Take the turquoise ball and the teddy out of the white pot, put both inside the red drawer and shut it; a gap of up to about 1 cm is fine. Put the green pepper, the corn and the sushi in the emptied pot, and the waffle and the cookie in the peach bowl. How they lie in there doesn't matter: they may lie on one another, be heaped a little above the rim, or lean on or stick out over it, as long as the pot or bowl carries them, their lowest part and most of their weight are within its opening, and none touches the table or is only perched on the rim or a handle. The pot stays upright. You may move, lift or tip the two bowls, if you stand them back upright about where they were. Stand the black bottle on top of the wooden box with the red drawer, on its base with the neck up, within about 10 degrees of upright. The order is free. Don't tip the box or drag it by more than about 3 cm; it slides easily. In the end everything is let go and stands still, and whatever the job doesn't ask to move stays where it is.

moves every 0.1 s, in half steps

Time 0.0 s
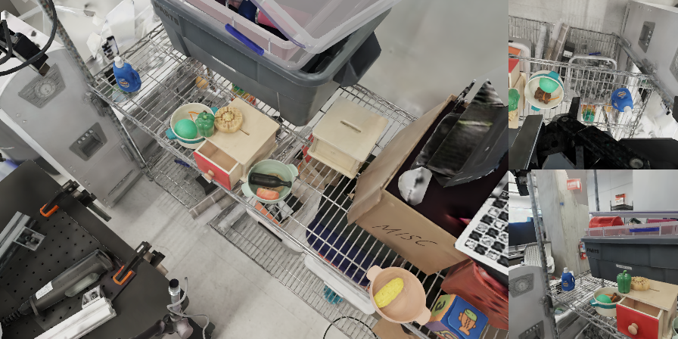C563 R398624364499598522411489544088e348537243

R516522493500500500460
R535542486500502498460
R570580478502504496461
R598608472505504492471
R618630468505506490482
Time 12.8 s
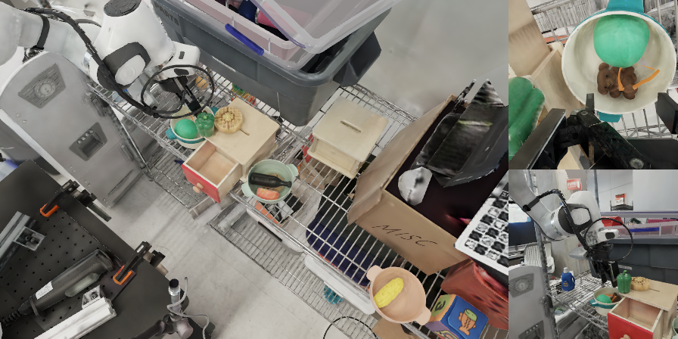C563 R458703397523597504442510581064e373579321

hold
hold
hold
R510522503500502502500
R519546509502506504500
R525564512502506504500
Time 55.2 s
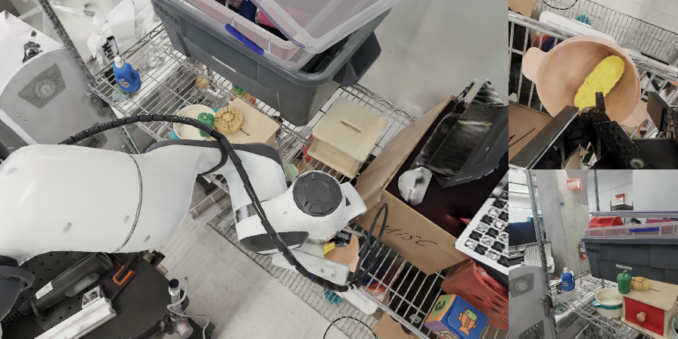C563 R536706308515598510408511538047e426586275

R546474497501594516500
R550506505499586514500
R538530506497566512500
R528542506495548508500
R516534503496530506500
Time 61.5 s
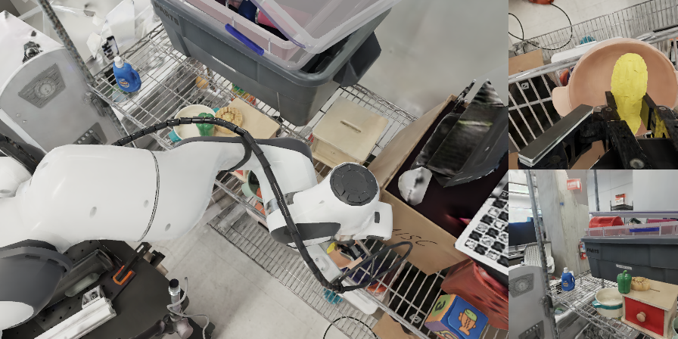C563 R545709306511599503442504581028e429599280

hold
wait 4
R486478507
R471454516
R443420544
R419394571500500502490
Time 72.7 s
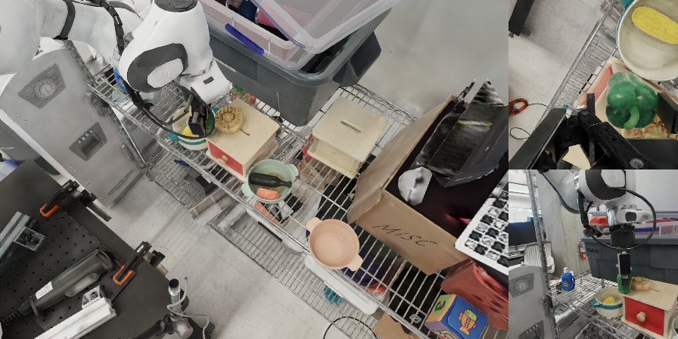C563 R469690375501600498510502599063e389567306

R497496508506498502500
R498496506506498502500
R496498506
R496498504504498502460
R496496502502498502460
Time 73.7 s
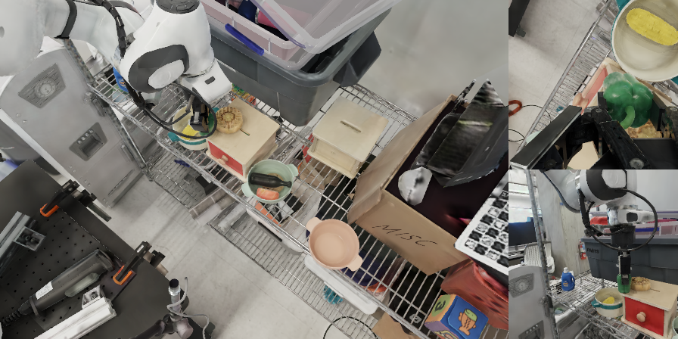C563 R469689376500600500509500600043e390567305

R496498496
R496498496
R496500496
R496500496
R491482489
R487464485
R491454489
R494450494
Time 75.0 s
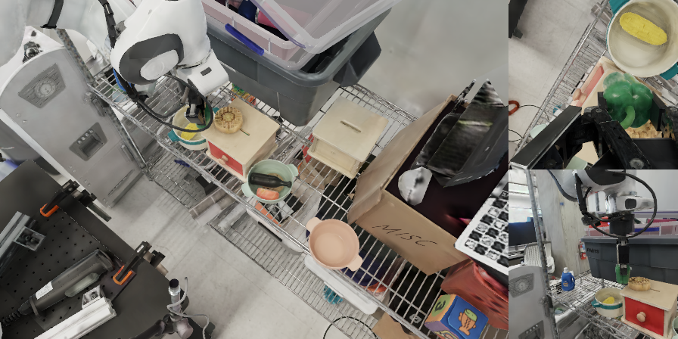C563 R468682376500600503509497600043e388563302

R501502492492500499490
R502502494494500500490
R502502494494500500490
R502502494494500500490
R502500494494500500490
R504500496494500498490
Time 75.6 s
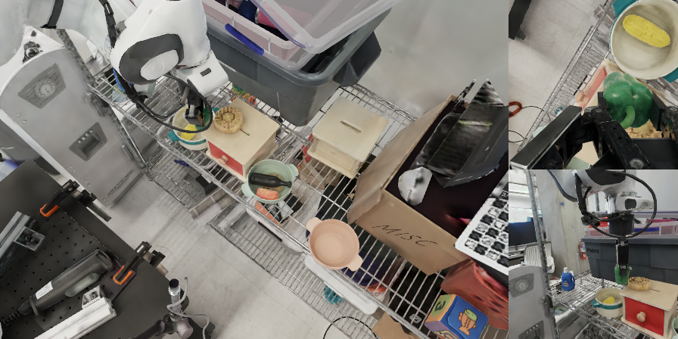C563 R467682375499600502509499600043e388563302

R506500498
R506500502
R506500504
R506502504
R504504502
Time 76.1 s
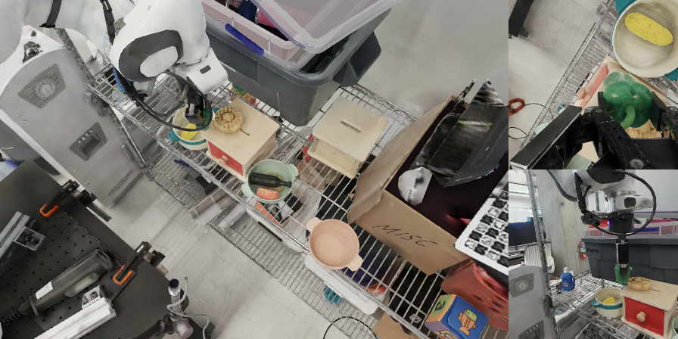C563 R468681375500600500509500600043e388563302

R504504502
R502504502
hold
hold
hold
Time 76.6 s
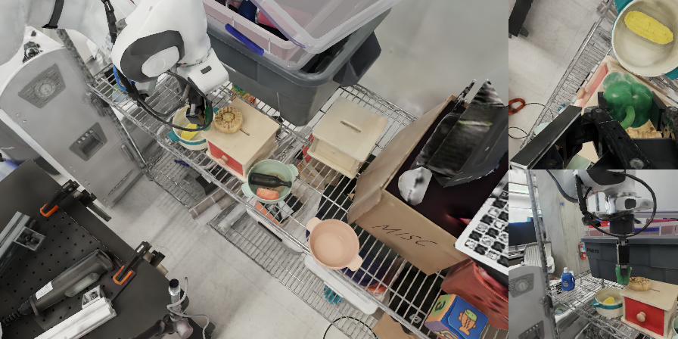C563 R468682375501600500509500600043e388564303

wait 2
R483498515500504502490
R466496530500508502490
R446518563500522500490
R434540588500532500490
R450576585500542500490
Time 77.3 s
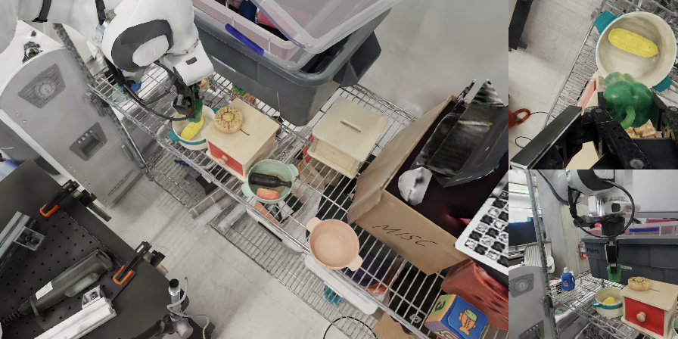C563 R460684384500600499521501598043e386566306

R475606573502546500490
R517624541504546500490
R553630519506544500490
R557618510506534500490
R550604509508524501490
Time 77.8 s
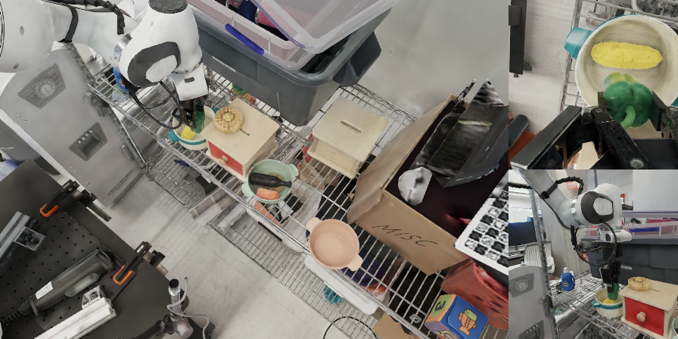C563 R461705387500600495544504590043e388579315

R527580510510514499490
R509562509510508499490
R499536512510504501490
R499516514510504501490
R501504516510504501490
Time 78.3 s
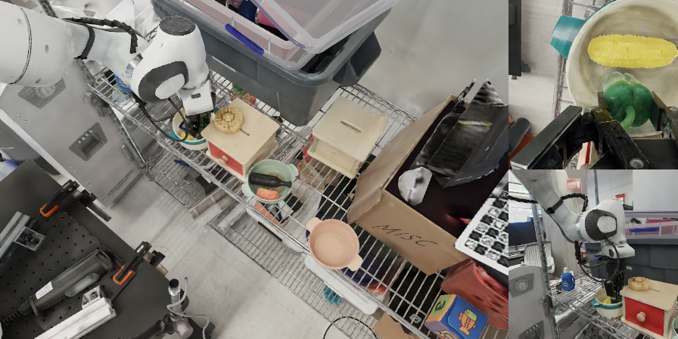C563 R463714386501600495546504588043e390586318

R501500516512504501490
R501502516510504503490
R499502514510504503490
R499504510508502503514
R502504506506500500512
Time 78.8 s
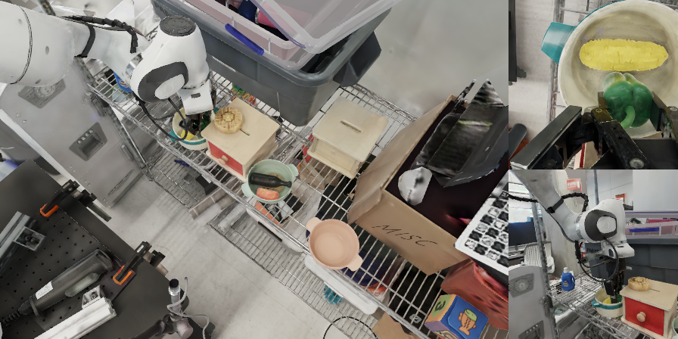C563 R463714388500600498548501587046e390586318

R502504500504500500512
R500502498502498500505
R496502496
R496502496
R496500496
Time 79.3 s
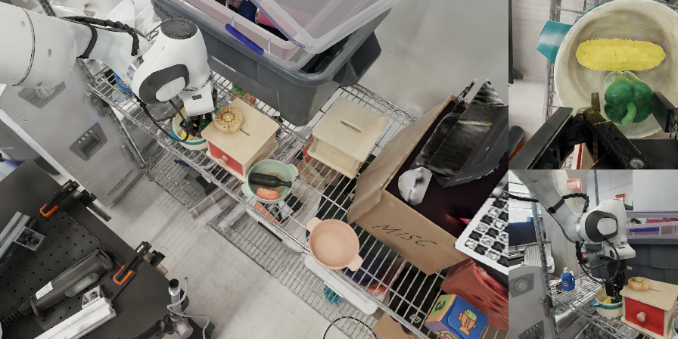C563 R463715388500600500548500588055e391586318

R496500496
R498498496
R498498498
R498496498
R498496500
R498496500
R498496500
R498496500
R498496500
R498496500
R498496498
hold
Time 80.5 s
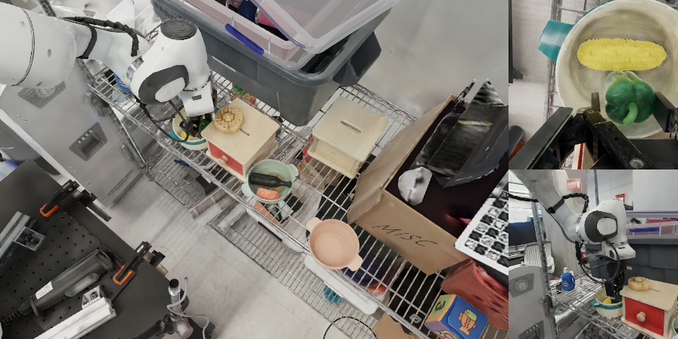C563 R463715388500600500548500588055e391586317

hold
hold
hold
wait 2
R496472494
R493444489
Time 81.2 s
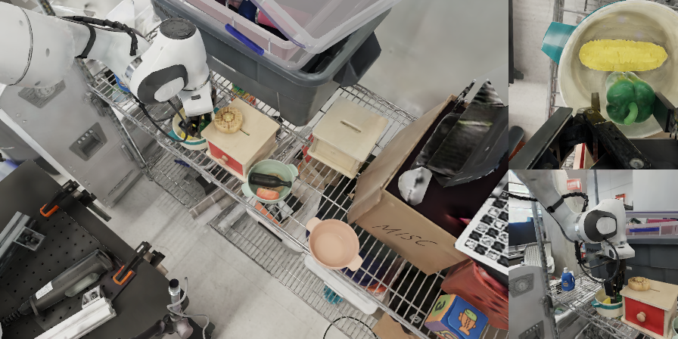C563 R463713388500600500548500588055e391584317

R504394500500488500534
R515354511498476500534
R538342500496464502531
R561344488494456502521
R586392470494460502512
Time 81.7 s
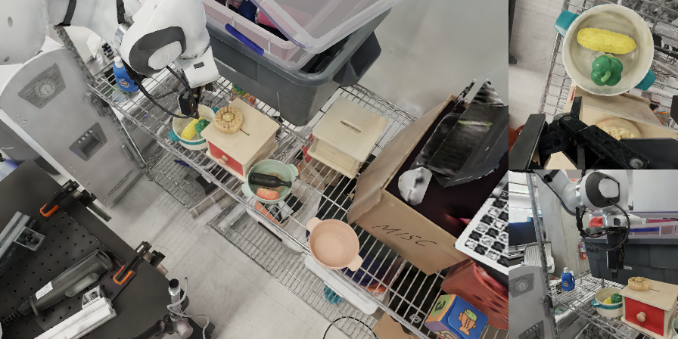C563 R467688390500600503532497595087e389574311

R605440455494464500500
R595486454492474499500
R575514461492482499500
R545522481492488499500
R526520496492492499500
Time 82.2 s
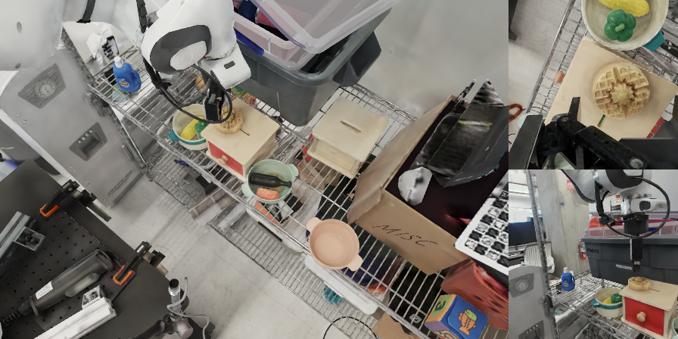C563 R480683382500600503520497598088e395573307

R518514505492494499500
R518508507494496500500
R518506503494496500500
R520506501494498500500
R520504503
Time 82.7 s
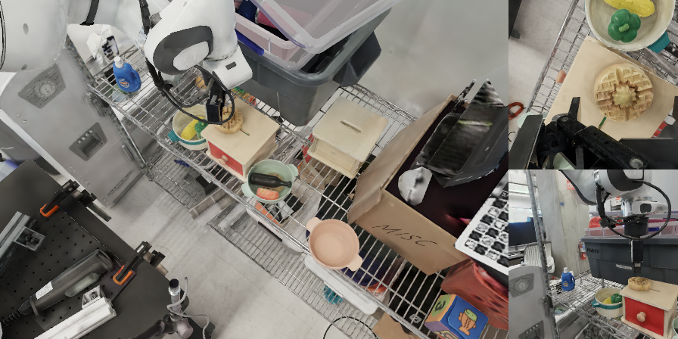C563 R480685382499600501518499598088e395575308

R518500507
R511494511
R505492510
R500492506
R498494502
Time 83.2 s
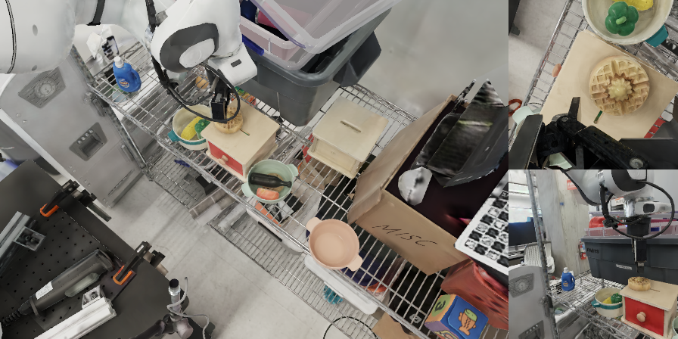C563 R482685383500600500517500599088e397577308

hold
R496500498
R496500498
R496500498
R496500498
R496500496
R496500496
R496500498
R496500496
R496500496
R498500498
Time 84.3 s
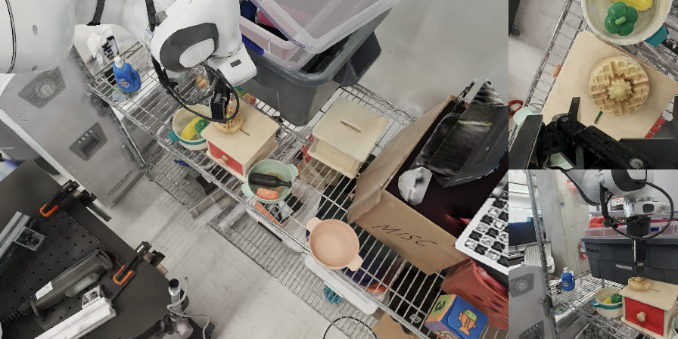C563 R482685383500600500518500598088e397577308

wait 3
R506520506
R511542511
R511560511
R511574511
R511572511
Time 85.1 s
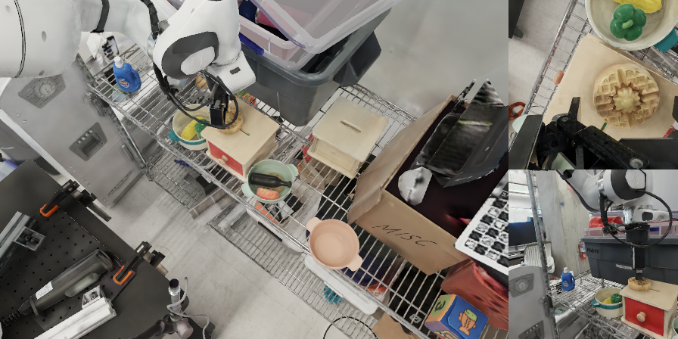C563 R481691382499600498517502598088e398579309

R509566509
R511546509
R511526509
R513514511
R513508513
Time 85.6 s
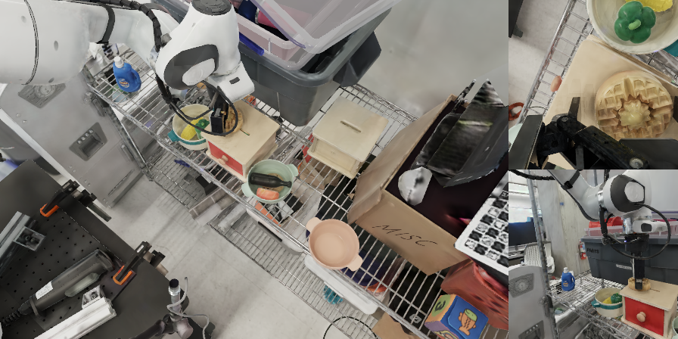C563 R480697381499600497517503598088e398582311

R513508513
R513508511
R509508511504500498460
R507508509504500500460
R503506508502500500460
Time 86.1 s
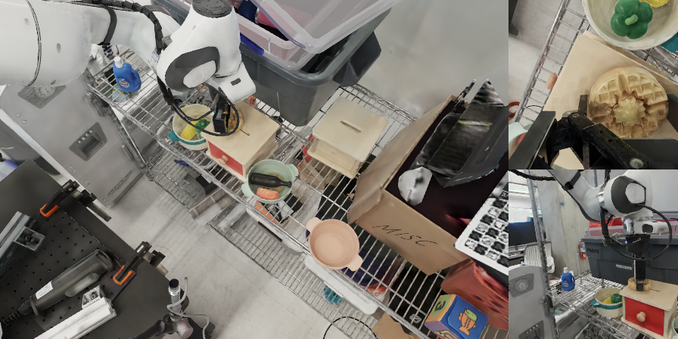C563 R482698382500600499518501598073e399582311

R501504508502500500460
R502504506502498500460
R502504506500498500460
R502504504500498500460
R502504502
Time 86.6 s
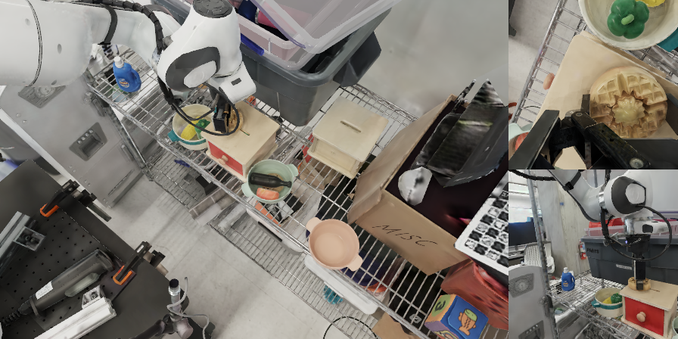C563 R482698383500600500518500598071e399583311

hold
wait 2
R494486494
R489466487
R493456491
R494444494
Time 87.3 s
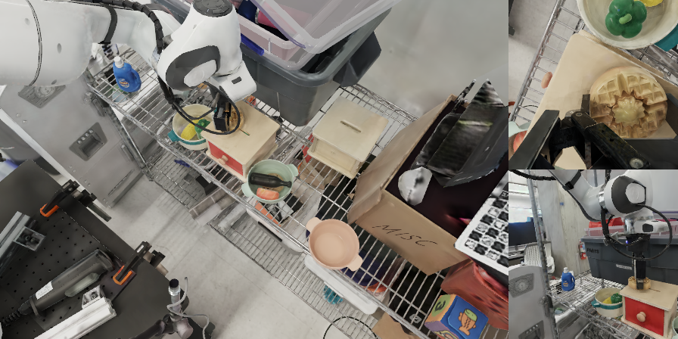C563 R482697384501600501517499598071e399583311

R495448492
R491456487
R491466485
R491474485496500504490
R491474485494500504490
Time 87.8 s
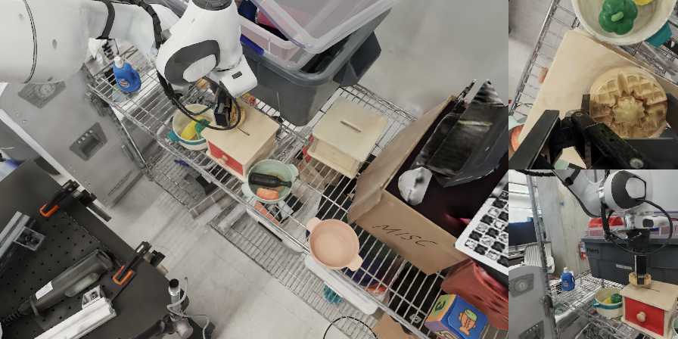C563 R483694385502600502517498598071e399581310

R491476485494500504490
R491476485496500504490
R493478486
R493478484
R493478484
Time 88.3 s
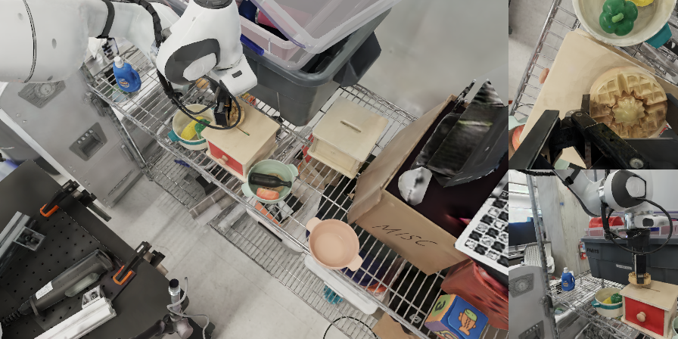C563 R483693385501600502517498598071e399581310

R493478486
R495482490
R495488492
R494496494
R496502494
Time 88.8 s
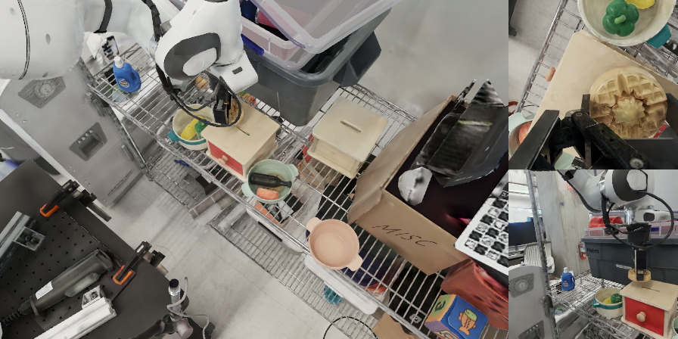C563 R482690384500600501517499598071e398580309

R496504494
R496504494
R498502496
hold
hold
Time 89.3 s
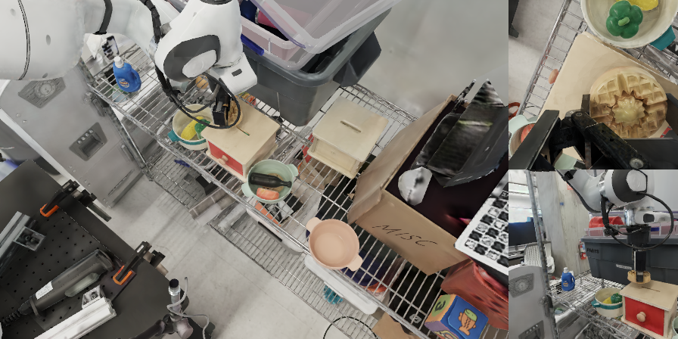C563 R482691383499600500517500598071e398580309

hold
hold
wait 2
R504502502
R504502502
R502502502
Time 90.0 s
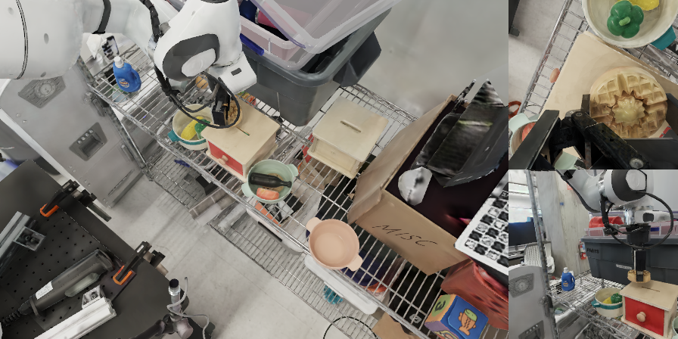C563 R482690383499600500517500599071e398579309

R503478492
R499454482500498498490
R523430455500492498490
R545414431500488498490
R573426403500482498490
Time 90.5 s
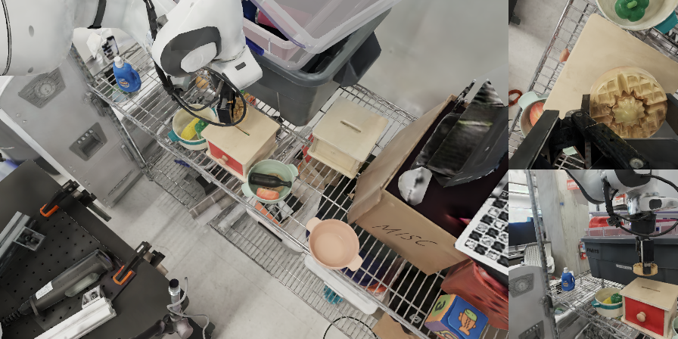C563 R488681377504600500513499599071e398574306

R590446384500480500490
R597472370498476502490
R597492366498474502490
R602510374498472502490
R610518385498470500490
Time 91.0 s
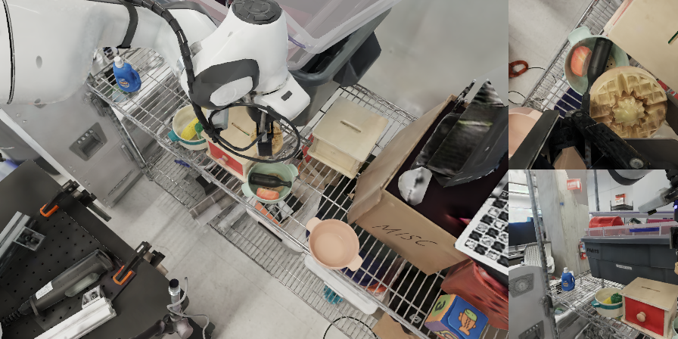C563 R507676352506600500499500600071e404571297

R611528391500470498490
R615538395502470496490
R617550397502468496490
R617558399502468494490
R617570401502470494490
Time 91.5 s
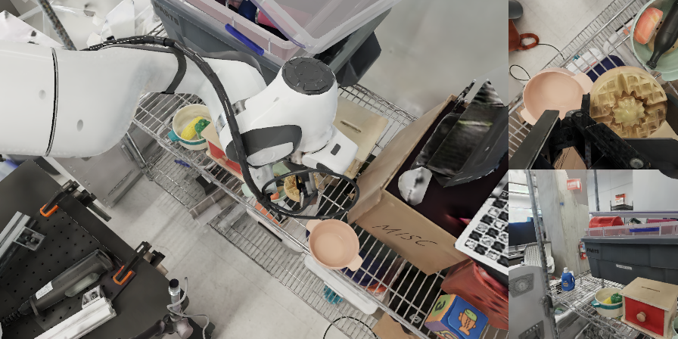C563 R526682327508600500480502598071e414576289

R616578405504472494490
R612598413504474494490
R609614421504474494490
R594630448506478496490
R580640469506482496490
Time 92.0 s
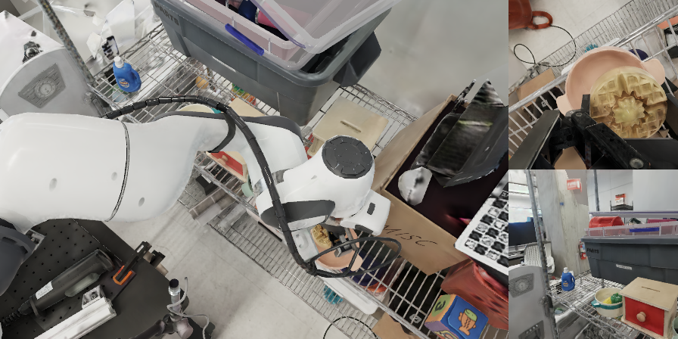C563 R541700307510600500465504594071e425590281

R564632496506486496490
R553618513506492496490
R537592520506496496490
R525570518508498497490
R521544513508498497490
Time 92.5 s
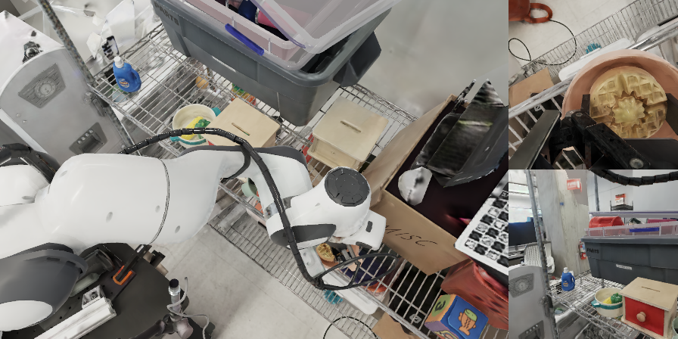C563 R544718306511599500460505592071e430605280

R519522511508500499490
R519510509508500499490
R517506509508500499490
R516508507508500499490
R514510507508500501490
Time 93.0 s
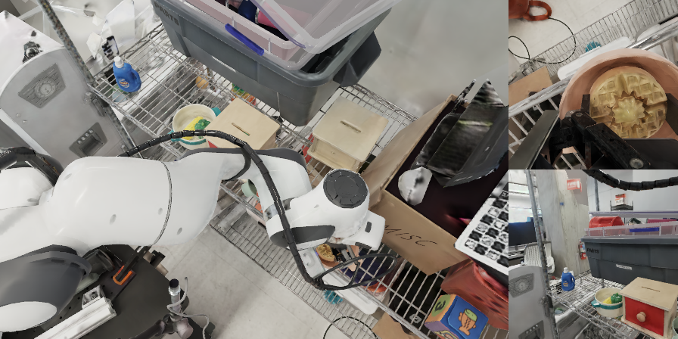C563 R545719306511599500460504592071e431607280

R516508507508500499514
R514506507506500498512
R509502509504500500512
R505498508502500500505
R500498506
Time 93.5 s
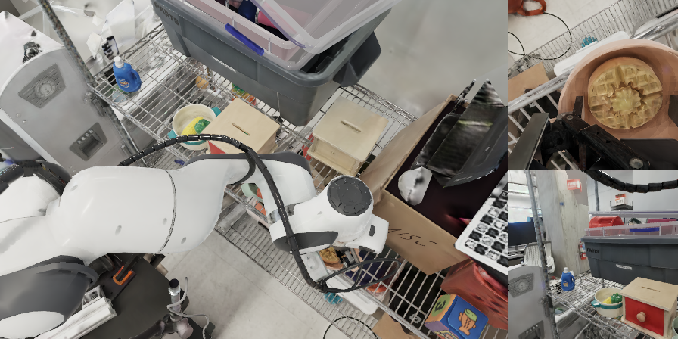C563 R547720307512599504460502592082e432610279

R496498504
R494498500
R494498500
R492498497
R494500498
R494498498
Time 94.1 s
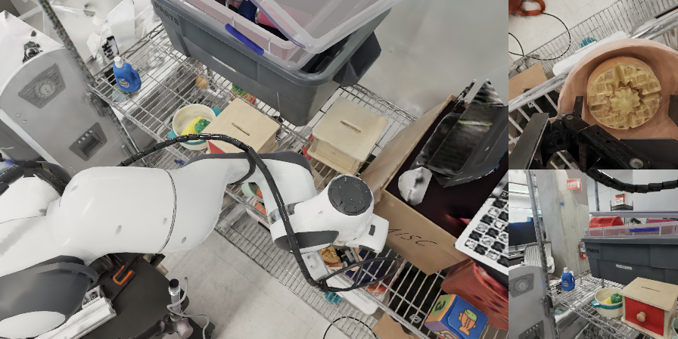C563 R547721307512599504460501592082e432610279

R496498498
hold
hold
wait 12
R490476497
R482452493
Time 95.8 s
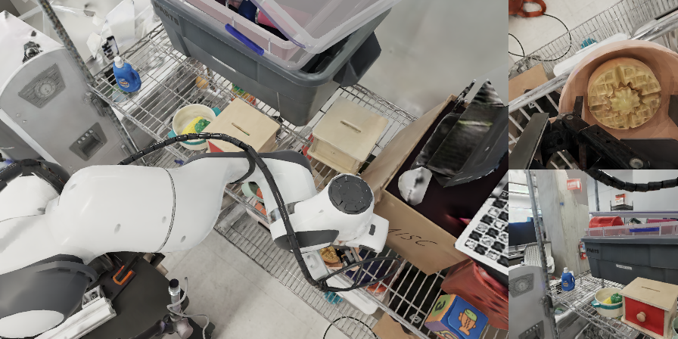C563 R547719307511599503460502592082e431608279

R474422506502512504500
R465400518502522506500
R441406550501540512500
R421420579503556518500
R417450605503566522460
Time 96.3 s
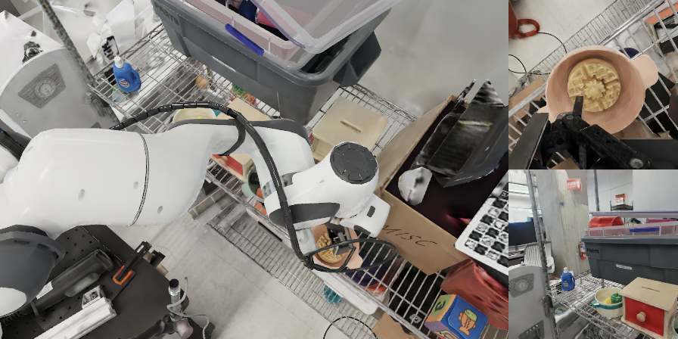C563 R539703315505600504478497598081e427596283

R424472617501572522460
R430492616501572522460
R435502610501570520463
R448508597499560516473
R458510585499550512483
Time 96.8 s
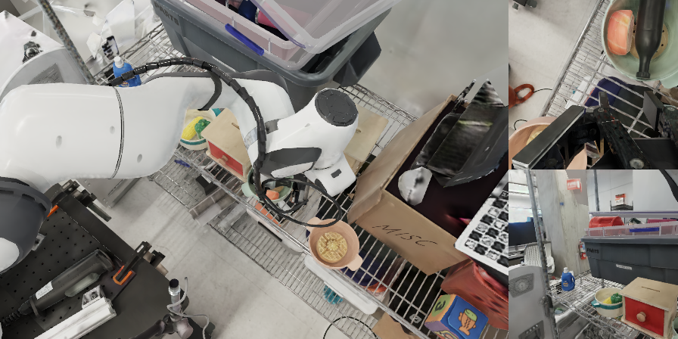C563 R522700337492599506519496598036e422594291

R474512564500536506493
R483516549498526504500
R496516526498518502500
R505516512498512500500
R512514505498508498500
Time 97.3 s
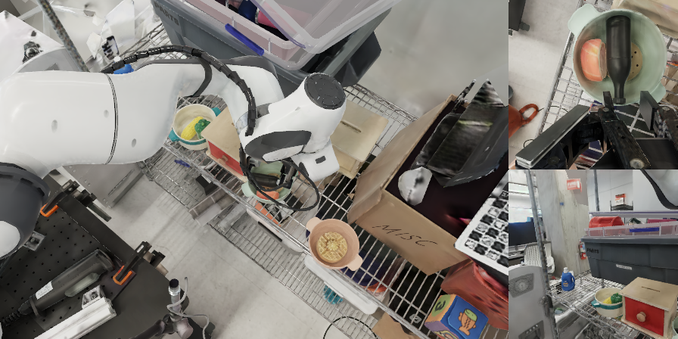C563 R517700344489599507530497595033e420594294

R514514501498506498500
R514512503498506498500
R514514505498506498500
R514512505
R514510505
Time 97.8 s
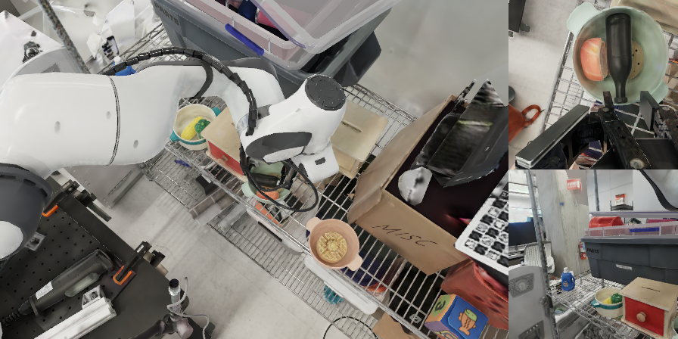C563 R518701344489599506533497595033e421595294

R512506505
R508502503
R506498500
R502496498
R500496498
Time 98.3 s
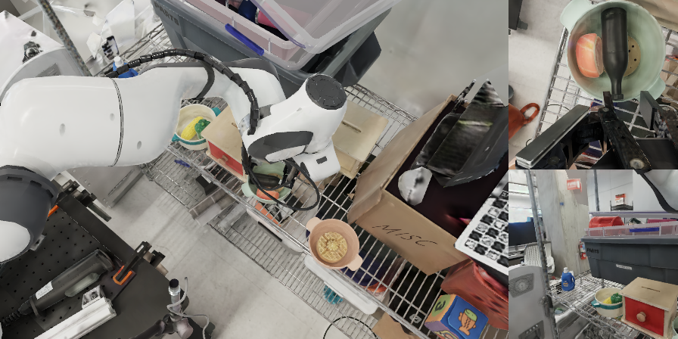C563 R519702345491599506533497594033e421597294

R498498496
R498500496
R496500496
R496500496
R496500498
R496500498
R496500498
R496500498
R496500498
R496500498
R496500498
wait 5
R498496500
R498496500
R500496500
R494518498504502502500
R490542495506504502500
R500558502506504502500
